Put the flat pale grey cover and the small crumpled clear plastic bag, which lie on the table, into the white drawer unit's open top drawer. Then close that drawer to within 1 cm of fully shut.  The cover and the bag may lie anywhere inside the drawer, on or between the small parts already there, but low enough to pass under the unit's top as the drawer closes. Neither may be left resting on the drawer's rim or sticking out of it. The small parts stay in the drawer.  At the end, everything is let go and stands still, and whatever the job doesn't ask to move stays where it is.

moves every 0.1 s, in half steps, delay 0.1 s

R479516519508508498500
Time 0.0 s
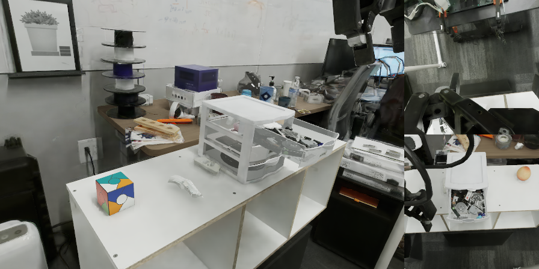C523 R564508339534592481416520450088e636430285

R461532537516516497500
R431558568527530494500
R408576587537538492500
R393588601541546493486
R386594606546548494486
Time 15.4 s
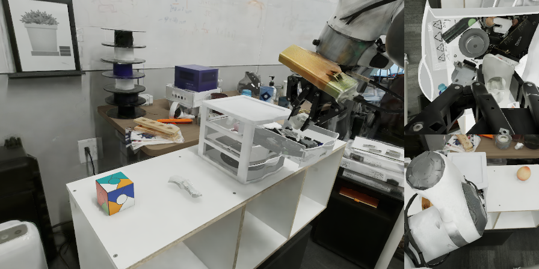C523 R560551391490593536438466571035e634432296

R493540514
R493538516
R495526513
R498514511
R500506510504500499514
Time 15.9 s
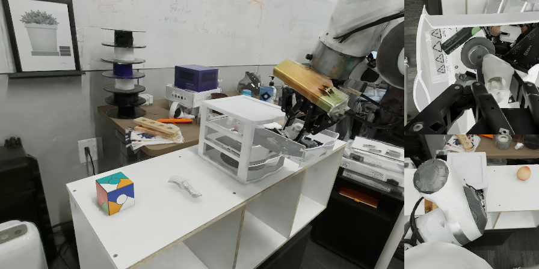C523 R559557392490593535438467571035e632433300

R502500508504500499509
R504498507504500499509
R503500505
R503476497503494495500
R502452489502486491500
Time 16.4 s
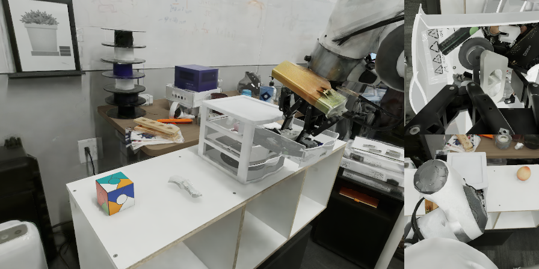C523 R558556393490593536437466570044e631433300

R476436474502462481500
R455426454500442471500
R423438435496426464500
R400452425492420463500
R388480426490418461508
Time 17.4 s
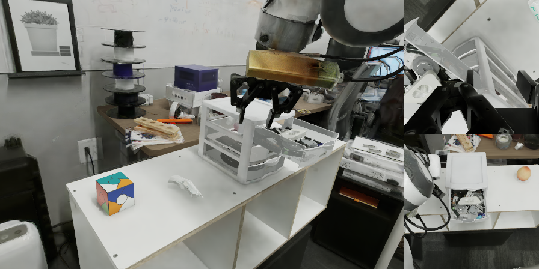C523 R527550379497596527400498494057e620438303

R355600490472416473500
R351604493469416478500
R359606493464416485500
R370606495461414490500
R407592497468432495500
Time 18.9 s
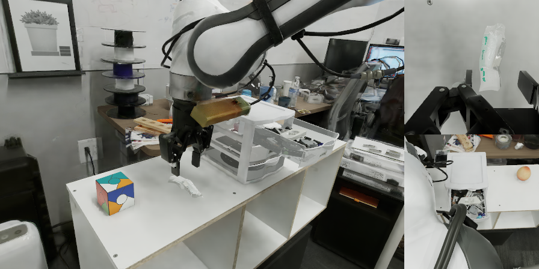C523 R496578377500600500431500428060e595467327

hold
hold
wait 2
R503520495509498492500
R505540493519494484500
R505556497519496484500
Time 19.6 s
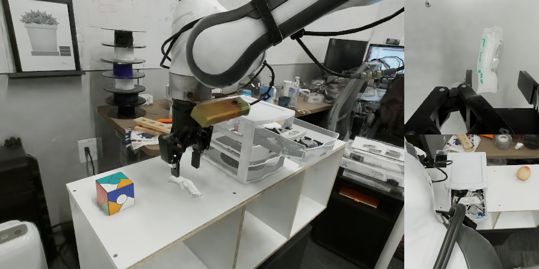C523 R497580376502600501432502427060e594468326

R505564505516498488500
R505560513511502494500
R504552526510502498500
R498534529508504500500
R495520526509504502500
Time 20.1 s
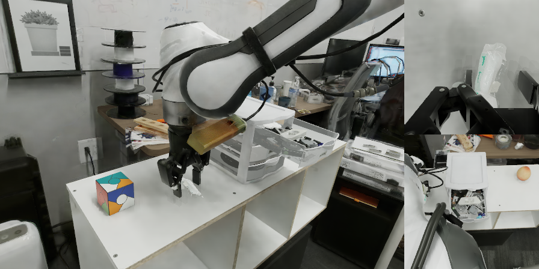C523 R499590374508600503434508425060e591471325

R492508522509502502500
R492502520509502502500
R492502520509502502460
R494502518509502502460
R495504513509502502460
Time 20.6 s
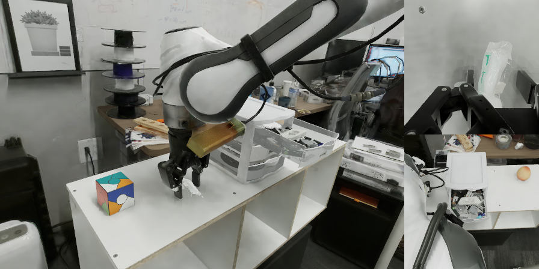C523 R498590376508600506433509426042e590472326

R496506509506502501460
R499504504504502501463
R500502500502500500471
R500474498500498500471
R499446494500496500471
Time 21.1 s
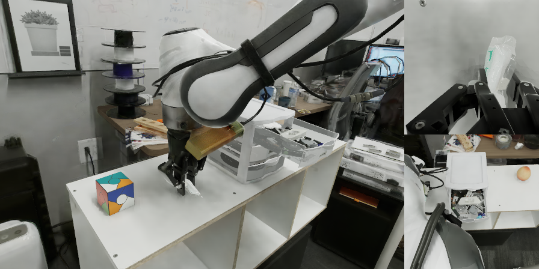C523 R497591377507599508433511427029e590471325

R512400491510480500490
R530360487520462496490
R564340482525452493490
R593336478526448488490
R625348481522446487490
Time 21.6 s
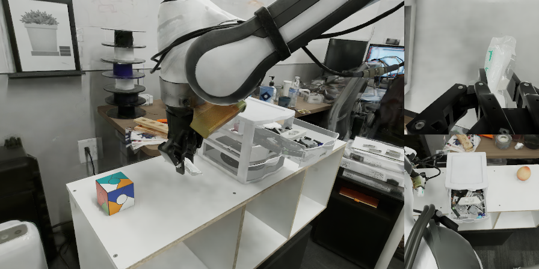C523 R498571379505598522447521418029e596461320

R642360486517446486490
R659376497512446487490
R666386503508446488490
R672400508504442489490
R672412508500438490490
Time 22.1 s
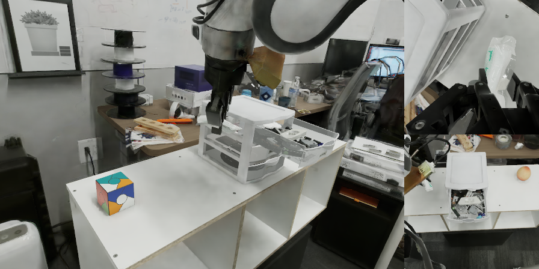C523 R518548384503594533477533408029e613442309

R675432505494430491490
R675448505490424492490
R669478498488418492490
R658500493486416491490
R615510483490436494490
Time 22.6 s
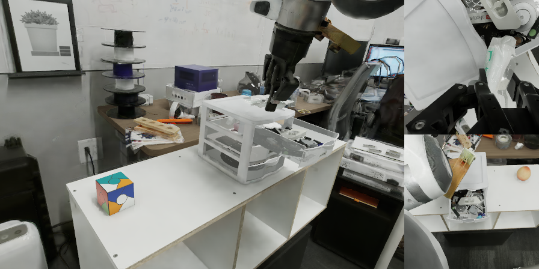C523 R546539390494596526522527406029e630433299

R601530474486436493490
R593546466481430490490
R584552463477432489490
R578552465477440489490
R552532468482460492490
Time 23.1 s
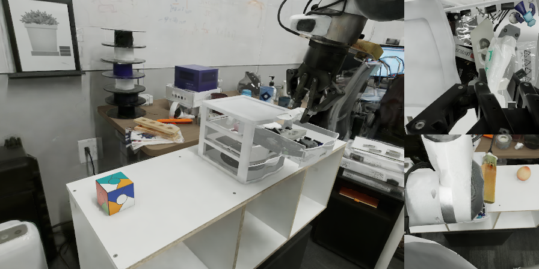C523 R563547388493599513560515421029e634431296

R529518473487476497490
R513508477492488500490
R510504479492492500490
R510502479492494500490
R510502479492494500490
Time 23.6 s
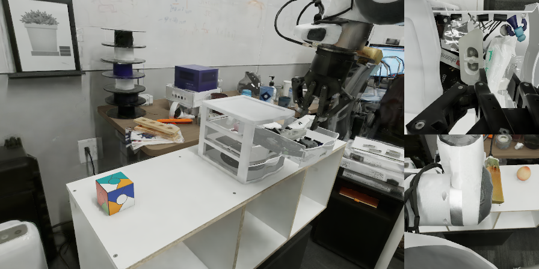C523 R565549387494599509565511425029e635432296

R507500484
R506498490
R505496493
R503496493
R501496496
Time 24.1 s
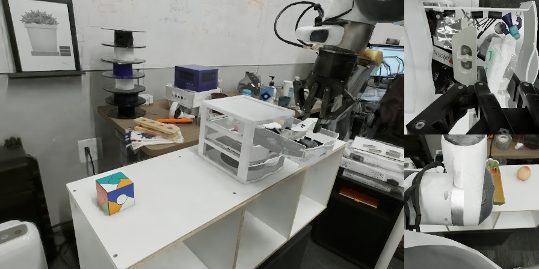C523 R565549386493600507566509426029e635431296

R501496496
R502498498
hold
hold
hold
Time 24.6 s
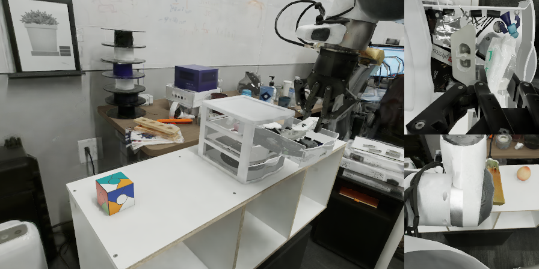C523 R566549385493600507567510426029e635431296

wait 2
R503514503
R508530507
R508542507
R504552507
R498556511
R494556511
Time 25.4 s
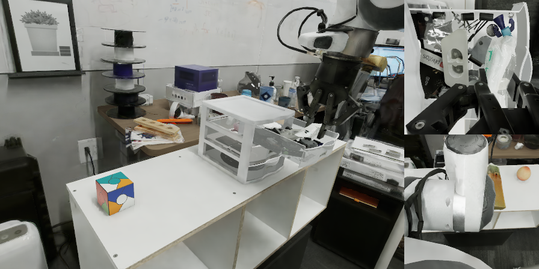C523 R568555384494600506566509425029e635432297

R493542514
R493528514
R493518516504498501514
R493514516504498501509
R493512514504498501509
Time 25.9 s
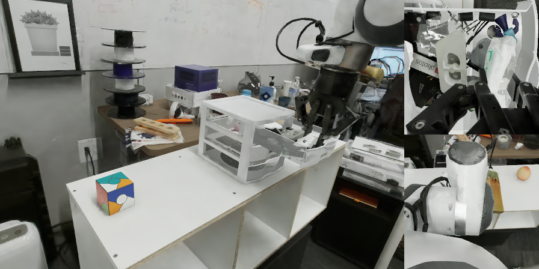C523 R568558384494600506566509425036e634432299

R495512513
R494486511
R496460511
R511426494512498508500
R526394476520498516500
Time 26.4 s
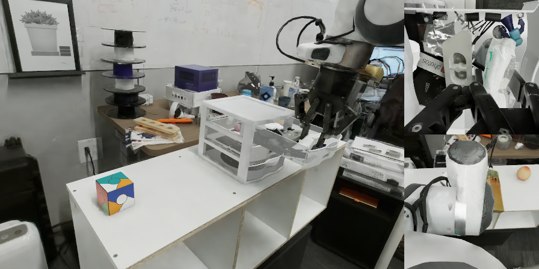C523 R567555385492599508566511426038e636432294

R556400439525500521500
R583420409527500523500
R596480393527500523500
R595528392527500523500
R564572419520500518500
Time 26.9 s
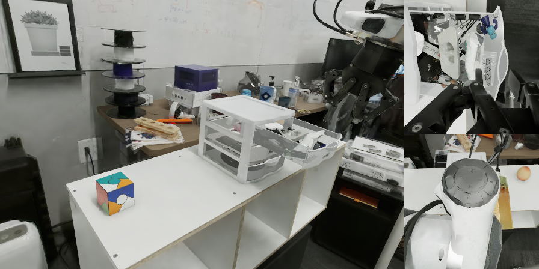C523 R578545374480595522563530428038e646429277

R534596450515498511500
R508586480508498507500
R492574500
R486548511
R485528514
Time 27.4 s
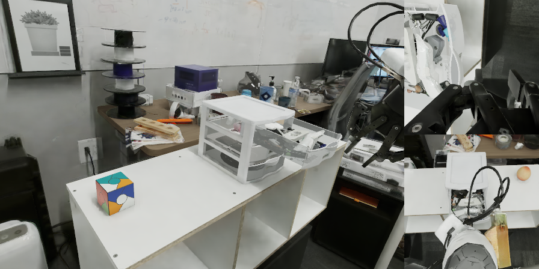C523 R584559367476593528562537430038e650429274

R484514512
R484504512
R484500512
R484498512
R486500509
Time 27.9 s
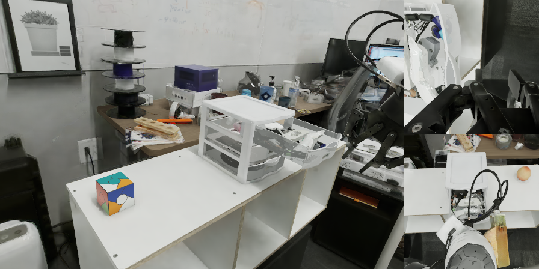C523 R583560368476593528562537431038e648429278

R489502506
R495504503
hold
hold
hold
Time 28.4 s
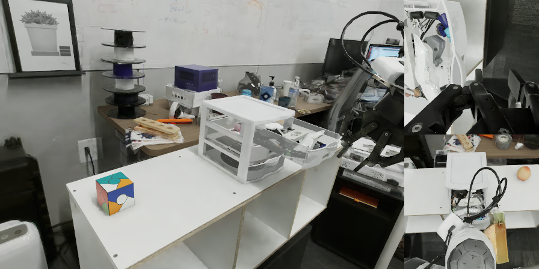C523 R582561368475593528562537431038e647429280

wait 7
R492498510
R482498522
R463496545
R444500563
R431502578
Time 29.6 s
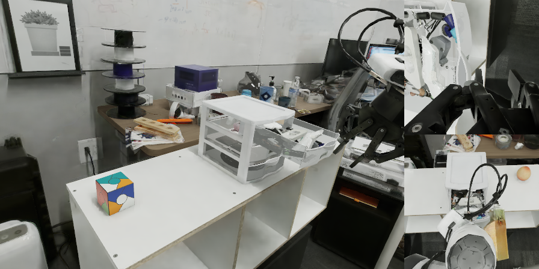C523 R579559372474592529561539431038e645429283

R420506587
R417510589
R417510589495502497500
R429512579495502497500
R441512566495502497500
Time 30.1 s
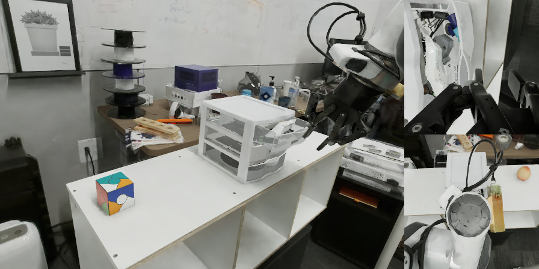C523 R565557387473592530562540432038e637431293

R454514553495502495500
R464512542495502495500
R477512527495502497500
R487510517495504497500
R494510510495504497500
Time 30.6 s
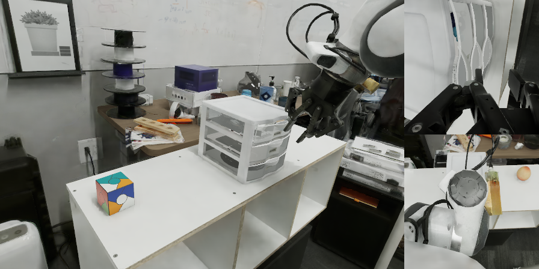C523 R559558394473592529562540432038e632433300

R497508505495502497500
R517506482495502497506
R537504461495502497506
R555484441497502497533
R569462424498502498528
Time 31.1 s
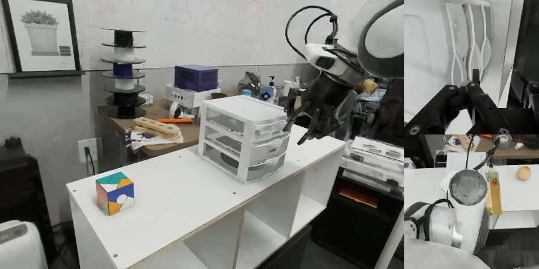C523 R561559392474593528562538431047e633432298

R567448422500502498540
R560446428500500498532
R545460445500500498522
R532478460498500498514
R525492472498502498505
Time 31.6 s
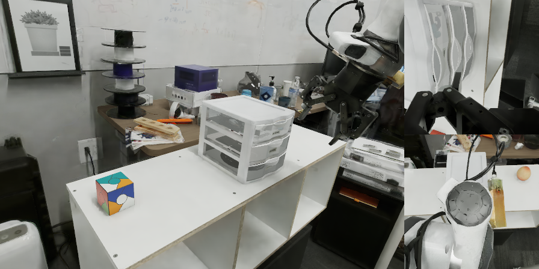C523 R568551384474592528562538431088e640430288

R518500480
R515502484
R514502487
R512498487
R508496490
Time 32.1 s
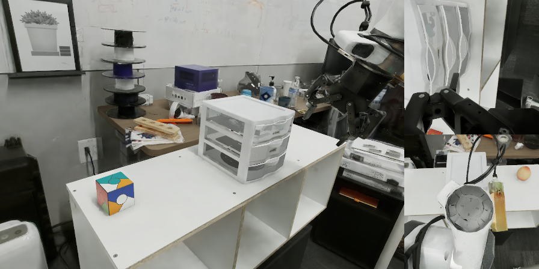C523 R570552382475593528562537431088e642429286

R505496493
R501498496
hold
hold
hold
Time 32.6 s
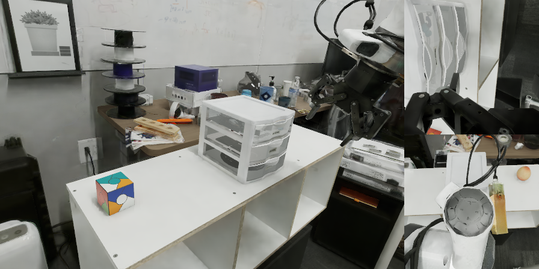C523 R571551381475593528561537430088e643429284

R499502504
R499502504
R498502502
R498502502
R498502502
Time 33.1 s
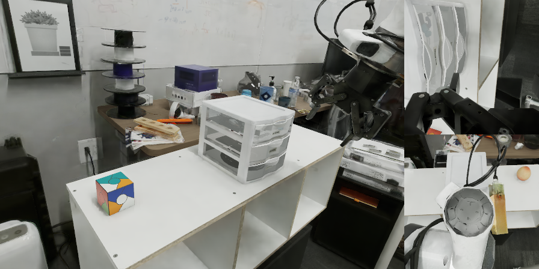C523 R571551381475593528561537430088e643429284

R498502502
R498502502
R498502502
R498502502
R498502502
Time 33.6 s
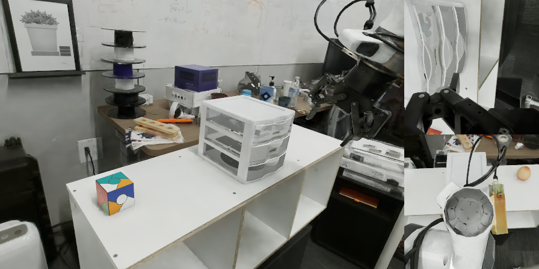C523 R571551381475593528561537430088e643429284

R498502502
R498502502
R497500503
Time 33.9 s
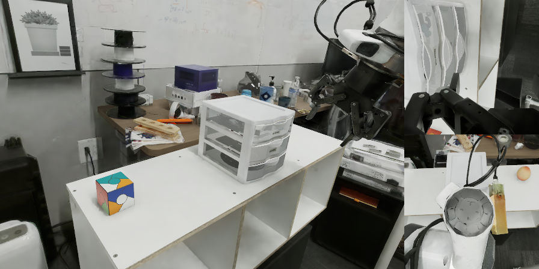C523 R571551381475593528561537430088e643429284

R497500503
R497498505
R497498503
done
